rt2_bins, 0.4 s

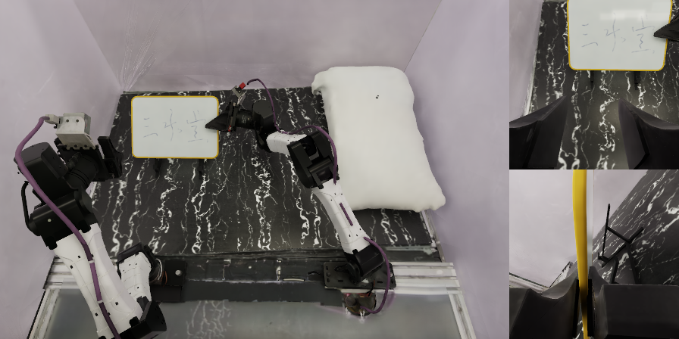R 471 155 134, 16 98 10, 56 -1 -83, 6. L 206 342 344, 94 1 -35, 1 -100 0, 53. Camera -187 -30 926, 51 3 -86, 1 -100 -3

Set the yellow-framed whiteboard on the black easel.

0 124 126 123 129 128 127 255 128 128 128 128 128 128 102
